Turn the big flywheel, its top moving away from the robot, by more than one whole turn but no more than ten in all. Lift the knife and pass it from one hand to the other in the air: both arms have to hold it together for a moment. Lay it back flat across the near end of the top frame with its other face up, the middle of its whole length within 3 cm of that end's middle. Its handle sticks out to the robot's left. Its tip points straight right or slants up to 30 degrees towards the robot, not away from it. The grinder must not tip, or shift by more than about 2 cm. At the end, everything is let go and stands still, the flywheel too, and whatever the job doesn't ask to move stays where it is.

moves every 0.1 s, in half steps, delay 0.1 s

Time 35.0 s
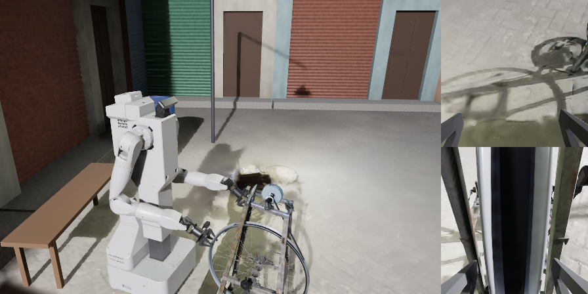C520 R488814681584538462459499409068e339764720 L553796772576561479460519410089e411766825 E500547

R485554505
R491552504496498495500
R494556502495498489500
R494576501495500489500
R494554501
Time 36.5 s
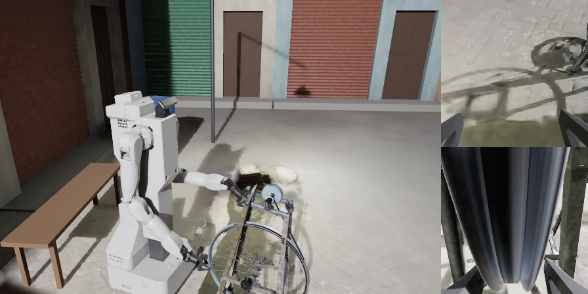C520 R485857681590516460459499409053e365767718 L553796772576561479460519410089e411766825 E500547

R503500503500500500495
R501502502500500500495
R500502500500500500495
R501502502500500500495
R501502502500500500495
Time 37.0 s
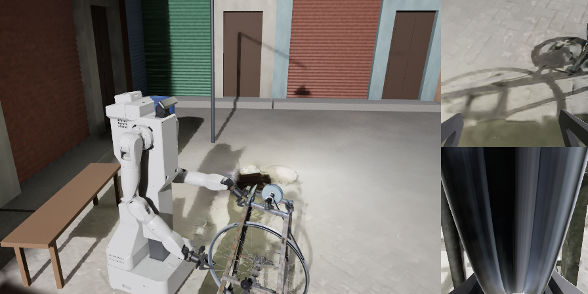C520 R486856681590515460459499409044e366767718 L553796772576561479460519410089e411766825 E500547

R501502502500500500495
R500502500500500500495
R500502500500500500495
R500502500500500500495
R497480503501500502509
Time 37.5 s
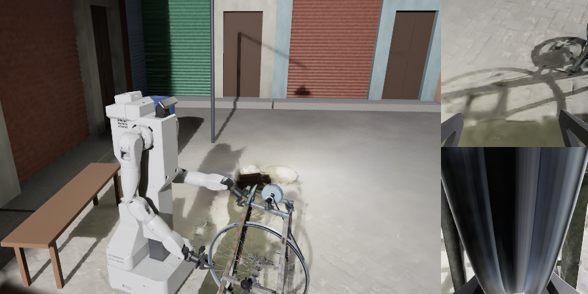C520 R486856681590515460459499409040e365767718 L553796772576561479460519410089e411766825 E500547

R493460505502500506500
R488434507503498507500
R488418507503498507500
R495402504506498508500
R500392500506500508500
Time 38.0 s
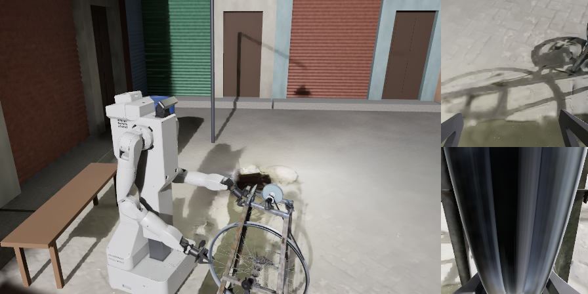C520 R484845682588526460460498409040e352766720 L553796772576561479460519410089e411766825 E500547

R509380496507500510500
R517374495506500513500
R528374490506500513500
R538372486507500510500
R550376479507500512500
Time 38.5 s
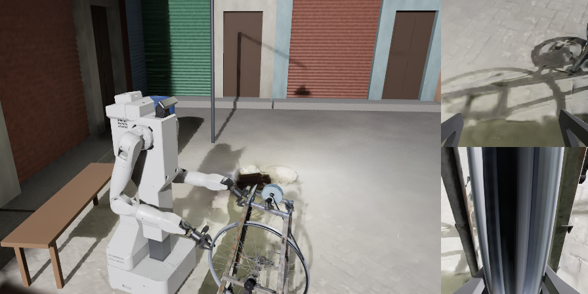C520 R487819682583542462460498409040e341764720 L553796772576561479460519410089e411766825 E500547

R557378475507500512500
R569382472505500511500
R578382473507500510500
R579390470506500508529
R577396471504500505529
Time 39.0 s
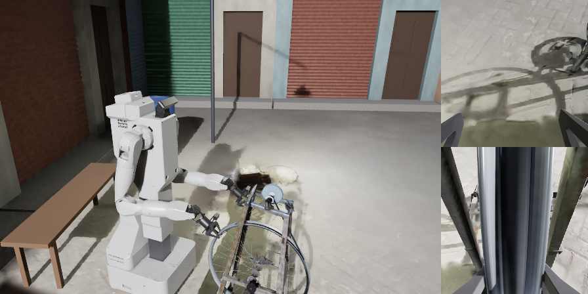C520 R499795677575557466460497408046e351766718 L553796772576561479460519410089e411766825 E500547

R545438483503500503517
R519476494
R498508501
R494514502
R498506501
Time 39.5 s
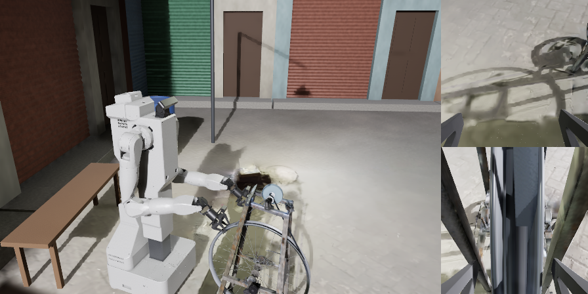C520 R508782674575558467461499408068e363767716 L553796772576561479460519410089e411766825 E500547

hold
hold
R481524506498502494500
R463546514496502491500
R443568520494500492500
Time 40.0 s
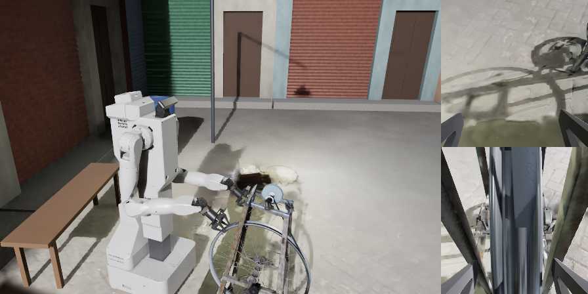C520 R507783674577555466459500409068e360767716 L553796772576561479460519410089e411766825 E500547

R454556515
R463552510497498497500
R469550509496500491500
R462560512493500490500
R465556515
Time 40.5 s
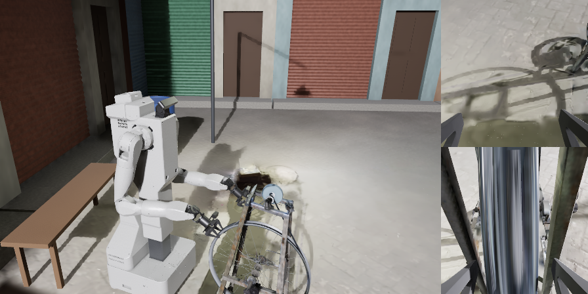C520 R497795677580547463459500409068e348765719 L553796772576561479460519410089e411766825 E500547

R467560514497498497500
R473556507495498489500
R470564506494498487500
R473556507
R474560511497498497500
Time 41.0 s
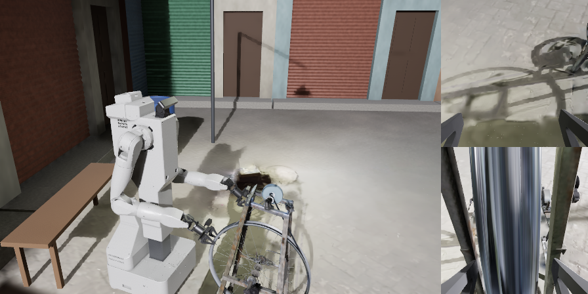C520 R490810679583541462459500409068e341764720 L553796772576561479460519410089e411766825 E500547

R482558508494498492500
R481570506493500490500
R484554503
R490552502498498494500
R494556502495498489500
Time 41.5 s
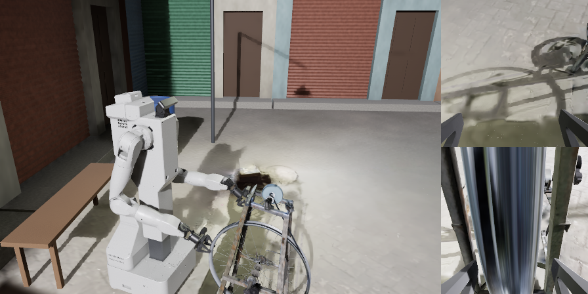C520 R484824681585535461459499409068e340764720 L553796772576561479460519410089e411766825 E500547

R493574503493498490500
R493554505
R501550502498500494495
R508554499495500489495
R508574499495498489495
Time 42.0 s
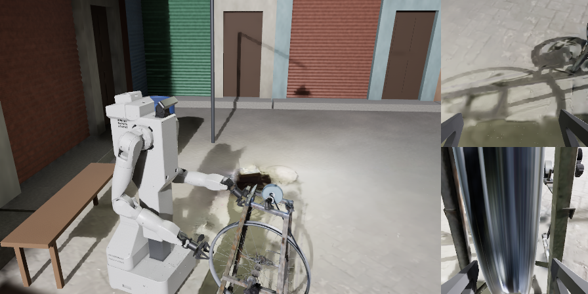C520 R482838681588526460459499409065e345765720 L553796772576561479460519410089e411766825 E500547

R507550501498498494500
R512548497497498493495
R517552495494498487495
R518574492493500490495
R518544497496500495495
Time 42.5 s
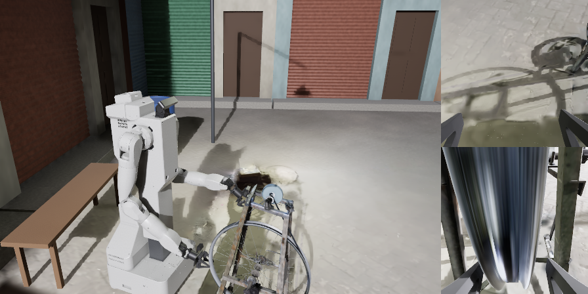C520 R482853680590517459459499409057e358766718 L553796772576561479460519410089e411766825 E500547

R518514501499498498495
R514494503499498498495
R501500502499498498495
R499502503500498500495
R499504503500500500495
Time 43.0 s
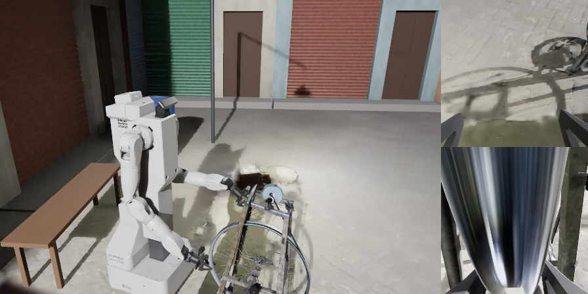C520 R486856680590515459459499409047e366767718 L553796772576561479460519410089e411766825 E500547

R499502503500500500495
R501502502500500500495
R500502500500500500495
R500502500500500500495
R500502500500500500495
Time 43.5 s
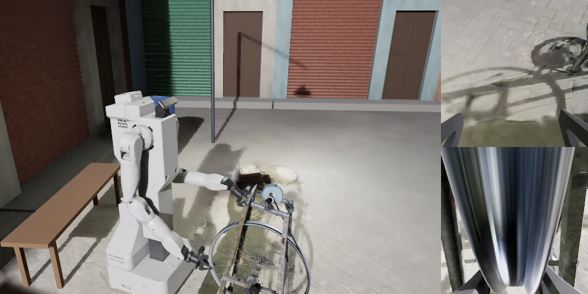C520 R486856680590515460459499409041e366767718 L553796772576561479460519410089e411766825 E500547

R499502498500500500495
R496480502502500504509
R493460503502500506500
R488434507502500506500
R489420505502500506500
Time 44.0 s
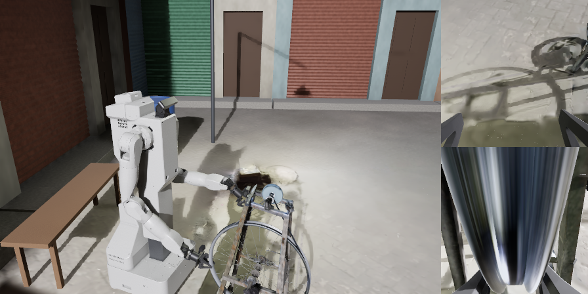C520 R485853681589521460459498409041e359766719 L553796772576561479460519410089e411766825 E500547

R494404502506500508500
R500392500507500510500
R512380497506498513500
R519374494506498513500
R528376490507500512500
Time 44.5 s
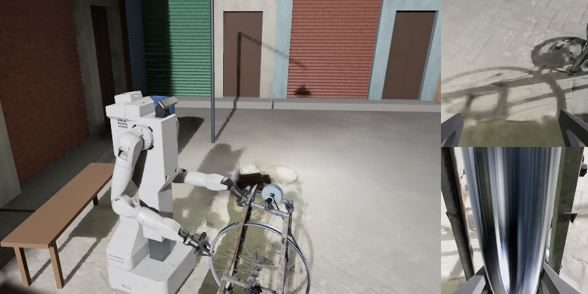C520 R484830681585535461460498409041e342764720 L553796772576561479460519410089e411766825 E500547

R536376489507500512500
R546380485507500512500
R555382481507500512500
R566386476507500512500
R574388470507502512500
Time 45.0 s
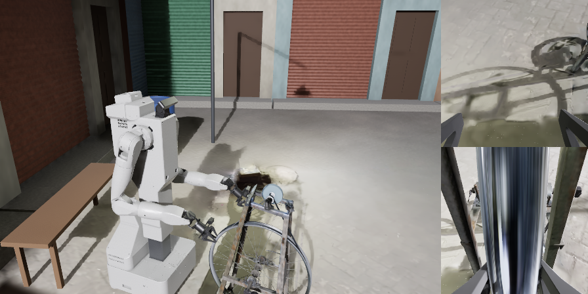C520 R493803678579551465461497408041e344765718 L553796772576561479460519410089e411766825 E500547

R574396470507502510528
R574402470505500507528
R526460489501500497517
R481518506498500490500
R442570521497500493500
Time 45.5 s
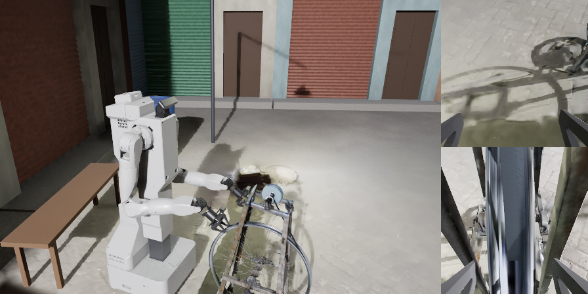C520 R506782672577554465459499409068e360767715 L553796772576561479460519410089e411766825 E500547

R449570518
R462556512497498497500
R471546508495498489500
R462558512495500489500
R464558511
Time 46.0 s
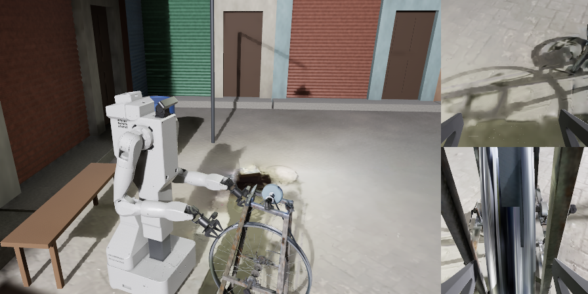C520 R496795675581547464459500409069e347765717 L553796772576561479460519410089e411766825 E500547

R469562513497498497500
R473558509493498490500
R470564506493500490500
R473556507
R476558510498498496500
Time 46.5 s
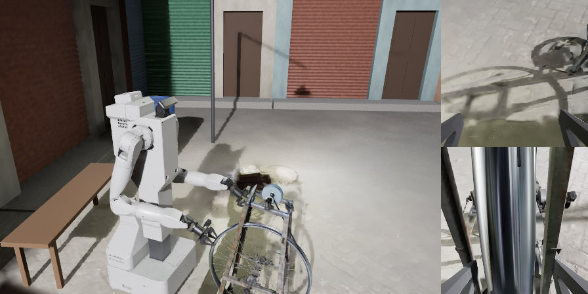C520 R489810677583541462459499409069e340764719 L553796772576561479460519410089e411766825 E500547

R483558507495498489500
R482572503495498489500
R485556505
R490552502496500495500
R496556502493500490500
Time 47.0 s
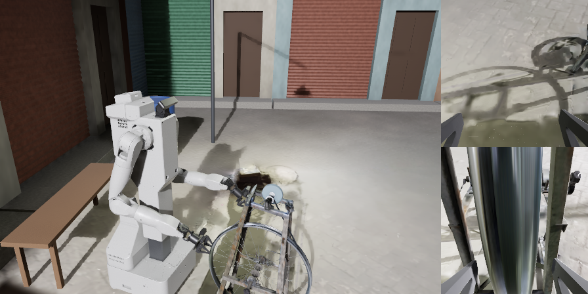C520 R484824679586534462459499409069e339764719 L553796772576561479460519410089e411766825 E500547

R492576501495500489500
R494554502
R502550504498498494495
R509556501495498489495
R510572498495498489495
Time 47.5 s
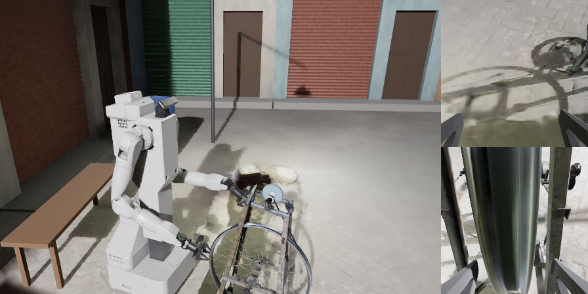C520 R482838679588526460459499409066e344765719 L553796772576561479460519410089e411766825 E500547

R506550499
R513546499498500494495
R518554497495500489495
R520574496495500489495
R520546496497498493495
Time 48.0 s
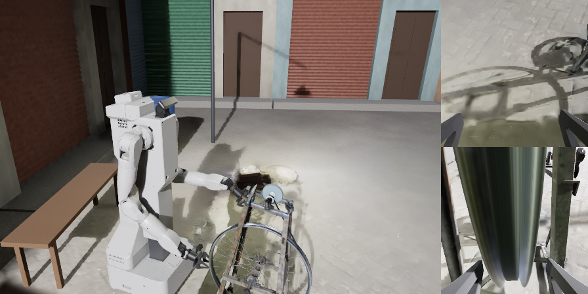C520 R482853679590517459459499409057e357766718 L553796772576561479460519410089e411766825 E500547

R519514498499498498495
R515494500499498498495
R503500503500500500495
R501502502500500500495
R502502504500500500495
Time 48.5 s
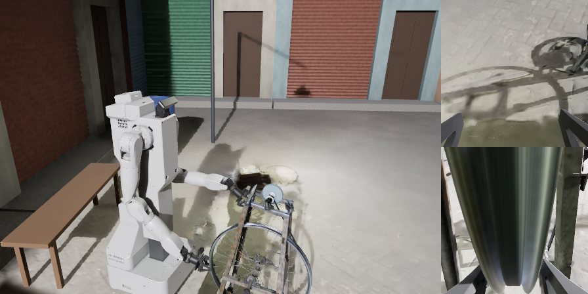C520 R485856678590515460459499409048e366767717 L553796772576561479460519410089e411766825 E500547

R501502502500500500495
R499504503500500500495
R500502500500500500495
R500502500500500500495
R500502500500500500495
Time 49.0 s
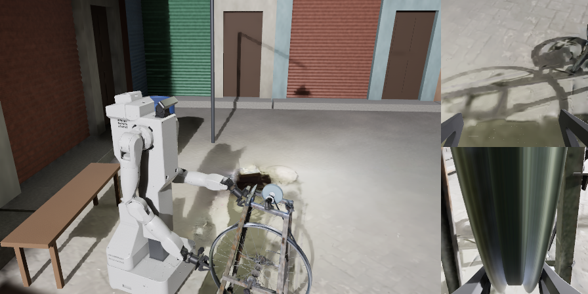C520 R485856678590515460459499409041e365767717 L553796772576561479460519410089e411766825 E500547

R500502500500500500495
R496482502502500504509
R493460503502500506500
R488434507503500507500
R490416507502498506500
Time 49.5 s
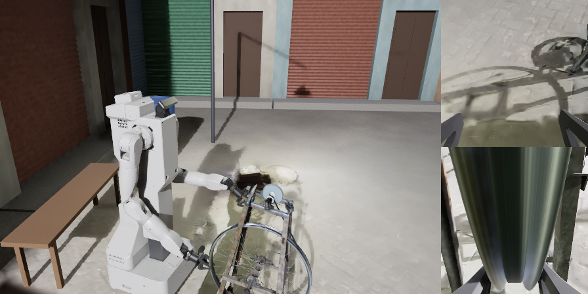C520 R484853679589521459459498409041e359766718 L553796772576561479460519410089e411766825 E500547

R495400504505498507500
R500390500507500510500
R510380498506500513500
R519374494505500511500
R530374489507500510500
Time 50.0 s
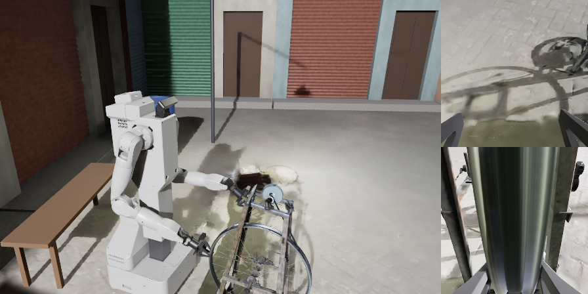C520 R484830679585535461459498409041e342764719 L553796772576561479460519410089e411766825 E500547

R535376485507500512500
R547378482507498512500
R557378480507498512500
R567380473507500510500
R577380471507500510500
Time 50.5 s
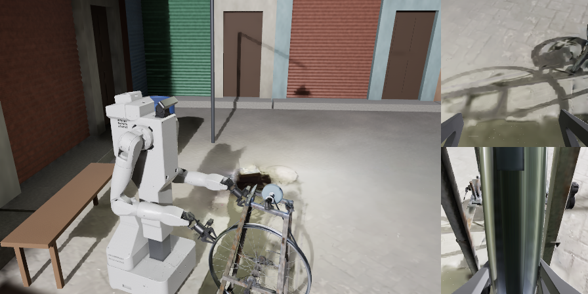C520 R491804676578552465460497408041e344765717 L553796772576561479460519410089e411766825 E500547

R579388470506502508528
R579394470504502505528
R528406488501500497521
R478416505498500490507
R440434508495500489507
